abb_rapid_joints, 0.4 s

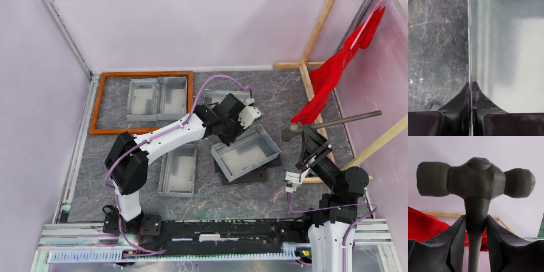R joints -12 18 18 9 -52 -97, 236 -237 310, 75 65 9, -22 12 97, 26. L joints -49 105 88 -39 5 8, 286 -40 154, 29 -49 -82, -85 -52 1, 3. Camera -165 30 998, 48 4 -88, 5 -100 -2
T_ROB_R: MoveAbsJ [-11.7,17.8,18.1,8.8,-51.9,-96.8], vmax, fine, tool0;
T_ROB_R: g_MoveTo 25.6;
T_ROB_L: MoveAbsJ [-48.9,104.7,87.6,-38.8,5.3,7.8], vmax, fine, tool0;
T_ROB_L: g_MoveTo 2.6;

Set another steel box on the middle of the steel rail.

T_ROB_R: MoveAbsJ [-12.4,17.2,20.5,10.2,-53.5,-96.6], vmax, fine, tool0;
T_ROB_R: g_MoveTo 0.0;
T_ROB_L: MoveAbsJ [-59.1,91.8,79.8,-49.2,-26.0,-37.6], vmax, fine, tool0;
T_ROB_L: g_MoveTo 0.0;
